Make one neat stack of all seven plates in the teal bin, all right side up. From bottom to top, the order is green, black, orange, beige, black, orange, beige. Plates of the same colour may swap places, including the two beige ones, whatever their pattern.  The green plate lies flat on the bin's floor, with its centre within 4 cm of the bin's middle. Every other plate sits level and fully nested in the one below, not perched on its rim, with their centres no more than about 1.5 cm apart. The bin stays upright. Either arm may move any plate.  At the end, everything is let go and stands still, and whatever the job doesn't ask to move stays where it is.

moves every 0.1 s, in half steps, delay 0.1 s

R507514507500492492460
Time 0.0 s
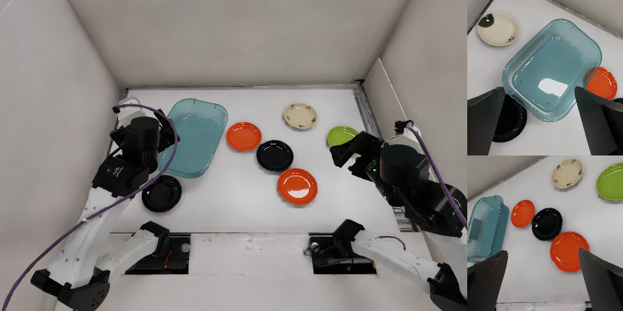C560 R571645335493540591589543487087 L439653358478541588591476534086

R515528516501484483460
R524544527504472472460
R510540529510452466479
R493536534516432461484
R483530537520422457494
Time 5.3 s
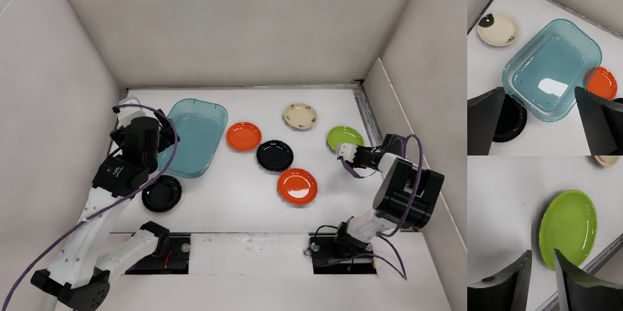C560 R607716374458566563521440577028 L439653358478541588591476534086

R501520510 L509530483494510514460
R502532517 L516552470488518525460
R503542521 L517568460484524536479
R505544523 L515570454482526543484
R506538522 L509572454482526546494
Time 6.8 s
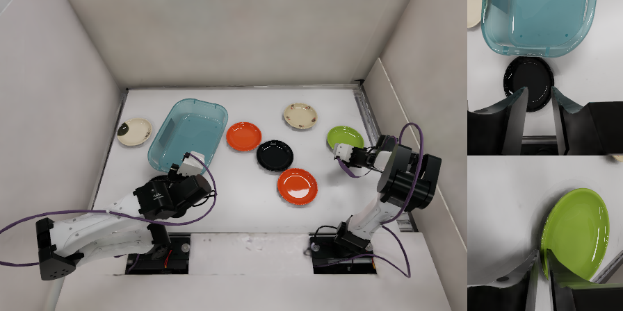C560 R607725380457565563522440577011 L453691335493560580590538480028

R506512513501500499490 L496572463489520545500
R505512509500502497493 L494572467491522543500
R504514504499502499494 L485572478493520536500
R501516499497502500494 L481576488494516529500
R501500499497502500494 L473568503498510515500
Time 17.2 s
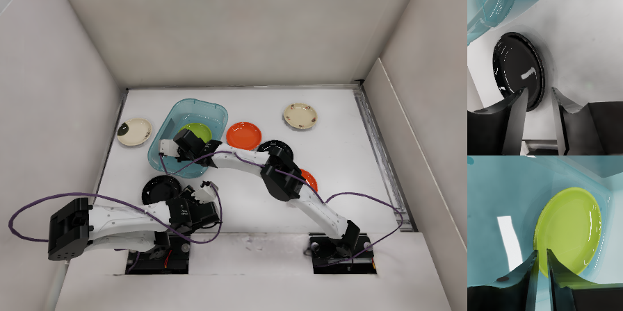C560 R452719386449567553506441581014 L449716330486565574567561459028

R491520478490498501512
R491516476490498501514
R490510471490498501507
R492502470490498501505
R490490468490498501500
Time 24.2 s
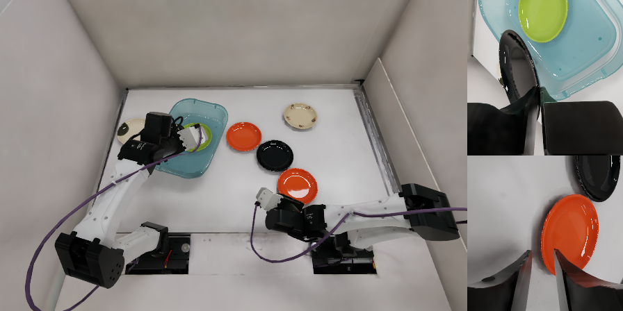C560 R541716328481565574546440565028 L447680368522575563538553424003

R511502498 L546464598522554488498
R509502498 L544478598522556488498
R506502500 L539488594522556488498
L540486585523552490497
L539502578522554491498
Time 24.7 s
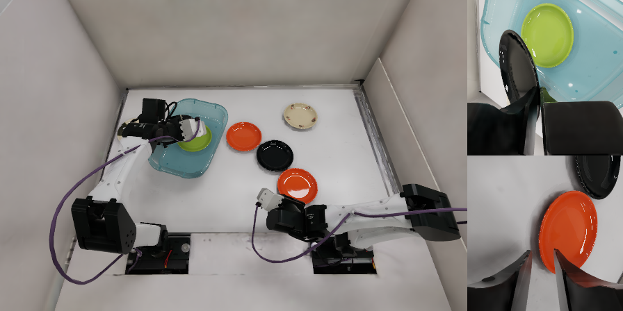C560 R542717328482565573545439565028 L449685380538575554522550416003

L538512568523556490497
L534510561522552488498
L529514549522544488498
L529512538523536490498
L530508530523532490498
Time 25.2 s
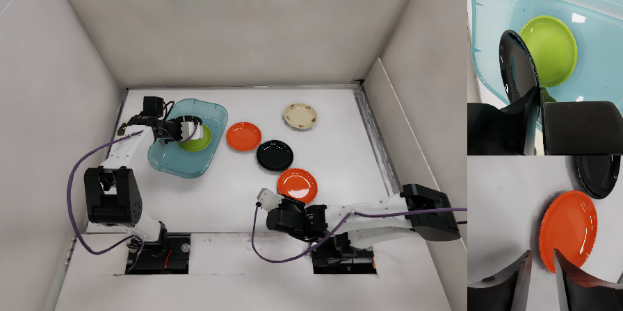C560 R542717328482565573544439565028 L451696388551574544503550413003

L527514521517528489498
L523510517513522491497
L519506512513516491498
L521500508513514491498
L520500507512512489498
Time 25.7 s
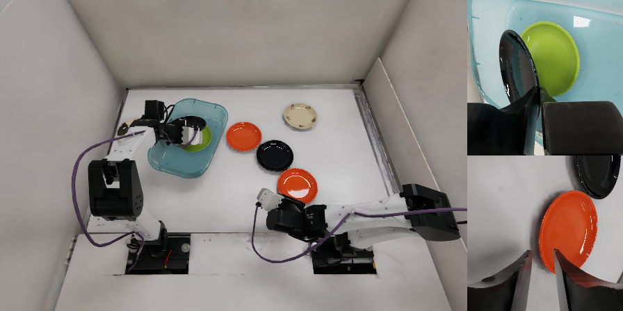C560 R542717328482565573544439565028 L452702390556572542496553415003

L518496508510510491498
L518496508510508491497
L517498506510508491498
L517498506510508491497
L515492508510508491498
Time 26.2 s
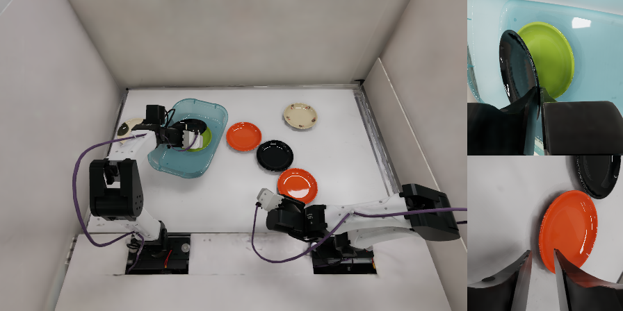C560 R542717328482566573544439565028 L452705388556572542495553415003

L516482512510508491498
L516480512510508491497
L518480511510508491497
L518480511510508491498
L517482509509508492498
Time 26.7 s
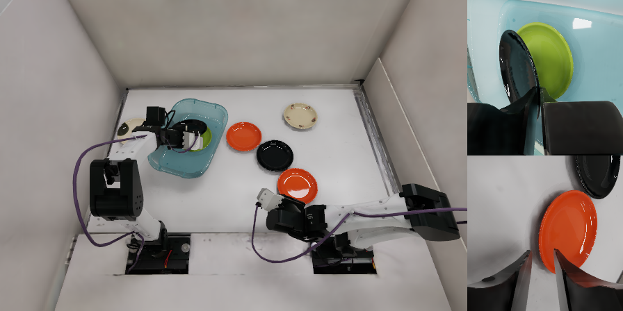C560 R542717328482565574544438565028 L453706389557570542495554416003

L511486506506506495497
L506492503
L501494501
L500496503
hold
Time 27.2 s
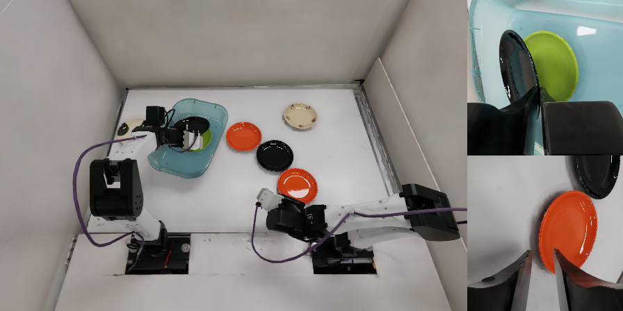C560 R542717328482565574544439565028 L455704390561567542494557418003

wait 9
R503508503 L501518499
R504518507 L507540496
R508528512 L510560493500500500509
R508532515 L510580488
R501528513 L509582483496498501514
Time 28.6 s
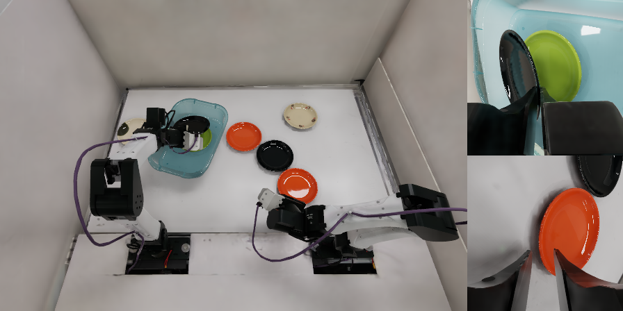C560 R544720329484565574545438564028 L455707390561566544494559419003

R495524510 L509570483
R491518508498496504500 L508556485
R491516505496496504500 L504552483497498500493
R491514502496494504495 L504550483496498501493
R493512501494494503495 L502550482493498501495
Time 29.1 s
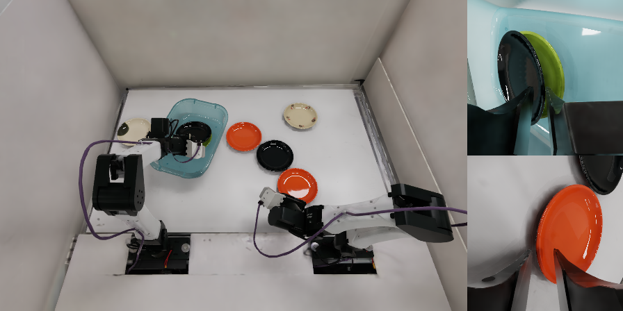C560 R546723332485564575545437563027 L456716389561566544494560420012

R494512500494494503490 L502538482493498501508
R493510501494494503493 L502530482493498501508
R496512501494494503489 L502524482493498501517
R496512501496494501494 L502522479493498501512
R497512503496494501492 L503518473492498500514
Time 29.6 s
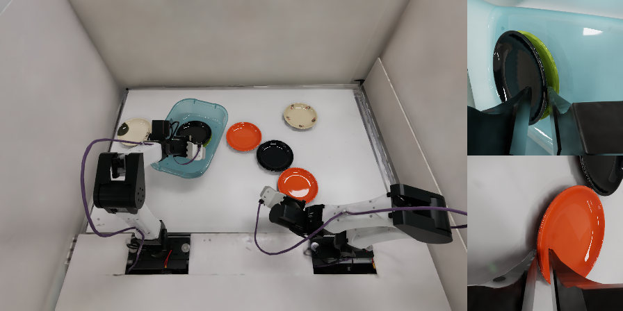C560 R546724333485564575546437563014 L456717389561565545494560420023

R496510501496494501500 L503514470492498500507
R494510500494494503490 L501502469493498501505
R493510498494494503493 L501490469493498501500
R493510495494496503494 L501472469492498500494
R493510493493496504494 L500460470490498501494
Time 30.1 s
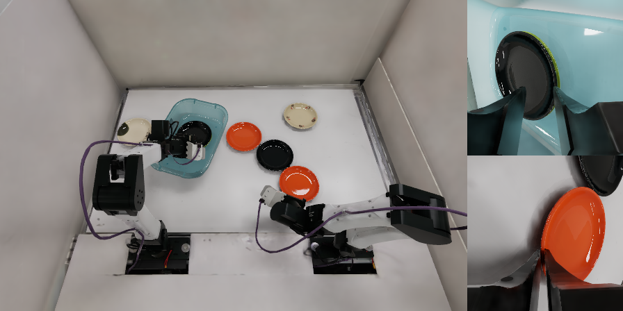C560 R547725334485563576544436562006 L456716388561565545494561421033

R493498493493496504494 L490442474490498501495
R493486490493496504494 L480426481490498501500
R492476491493496504494 L474428480490498501500
R493440493493494504495 L444426478486492499500
R492408494494494503495 L421428472483486496500
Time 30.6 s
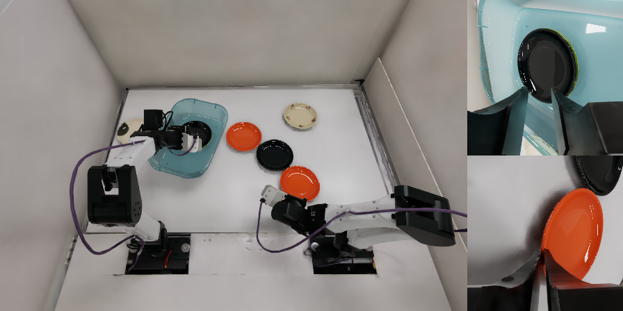C560 R547723334484563576544436563005 L452699389559565548495562422028

R489388494496492501495 L419446471482486495500
R492388494496490498500 L432462467483488494500
R505398493496488490500 L456484464482494492500
R510428493496488487500 L479498465483498494500
R504424496498488489497 L474498472485498492500
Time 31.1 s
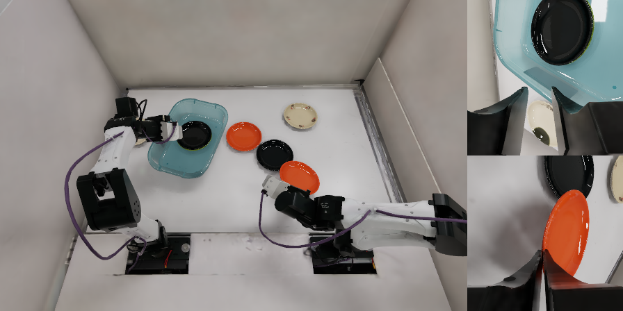C560 R545705334479563575546439564004 L436689389554566552504559420028

R500416500500488492497 L464502478488496492500
R490396504502486493497 L453502481488492492500
R490414504501490499497 L467510484488494492500
R477424513501488499497 L470518484486496491500
R464438522502488496497 L465520486486496491500
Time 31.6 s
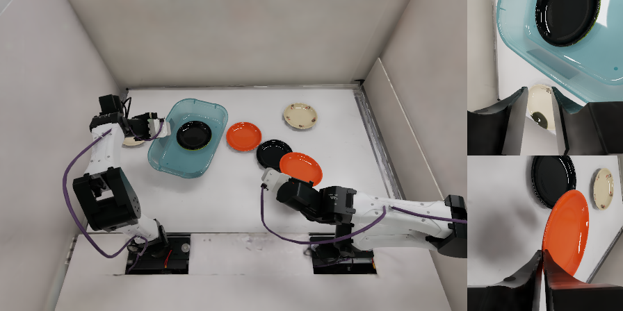C560 R543692335477563574540437566004 L427686388551566554510559420028

R448432532502486496497 L455516487486494491500
R426438540503486497497 L447522486486492491500
R417448546504484502497 L451526488488492490500
R410458550504484504497 L455532487488494490500
R425462539504486507497 L472530487488496490500
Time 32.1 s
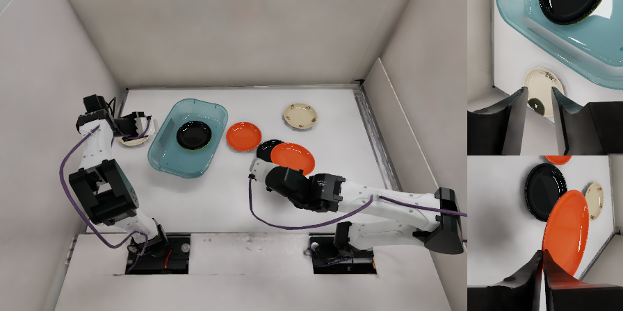C560 R535686341478565573533435568004 L415687389548567556516556419028

R419460541507486510497 L478534488491496490500
R411460545508484512497 L482538489491496490500
R400462553508484512497 L476546489491492490500
R414462546508486512497 L481544491491494490500
R413460544509486513497 L483554494491494490500
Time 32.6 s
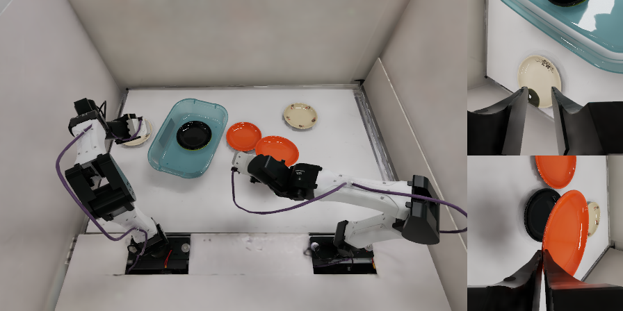C560 R523686349476566571528435570004 L407690389546568557521554419028

R411458545509486513497 L488566492491494490500
R398456555509486513497 L488578492489492488500
R413460547506488513497 L492572488489492488500
R414460546506486513497 L493570493492492488500
R414458546508486512497 L494570497492492488500
